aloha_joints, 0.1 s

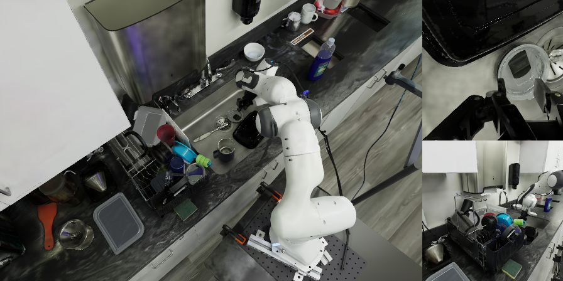R joints -38 67 -5 -71 30 128 -43, 569 -415 -80, 15 30 -94, 30 89 34, 35. Camera 98 344 1251, 31 -33 -89, -74 -67 -1
[-0.664, 1.170, -0.086, -1.231, 0.526, 2.240, -0.754, 0.41]

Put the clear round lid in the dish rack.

[-0.670, 1.178, -0.081, -1.220, 0.530, 2.239, -0.761, 0.42]
